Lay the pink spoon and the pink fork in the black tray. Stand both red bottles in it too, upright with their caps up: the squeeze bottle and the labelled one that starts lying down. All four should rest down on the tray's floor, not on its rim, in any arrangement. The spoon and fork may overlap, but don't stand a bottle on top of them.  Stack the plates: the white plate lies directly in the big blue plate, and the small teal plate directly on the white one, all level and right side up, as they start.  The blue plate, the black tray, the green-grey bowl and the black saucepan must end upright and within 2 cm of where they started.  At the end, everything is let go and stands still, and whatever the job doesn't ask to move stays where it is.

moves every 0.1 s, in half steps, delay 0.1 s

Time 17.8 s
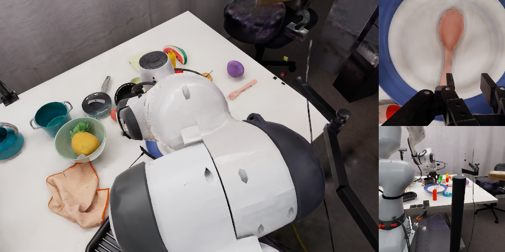C556 R481699377505600507404507474036e503572275

R520480526489508504500
R524480527489508504500
R526478526492506504500
R526478526492506504500
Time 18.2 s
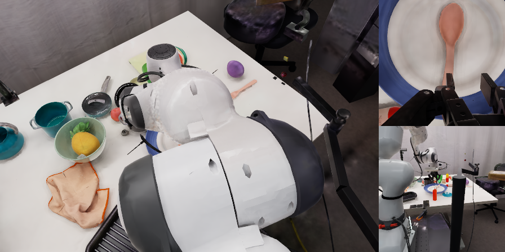C556 R483699380501600504402502478036e504574277

R525478523492506504500
R522478520492506501500
R519478515493504499500
R514478511
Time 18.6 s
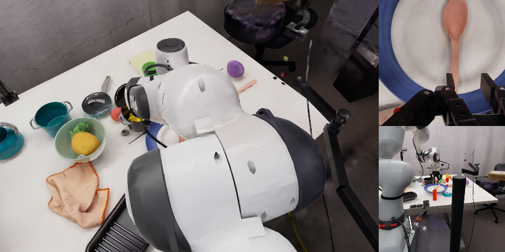C556 R484698382499600501402499481036e505575279

R512480507
R513480506
R515480504
R516478502
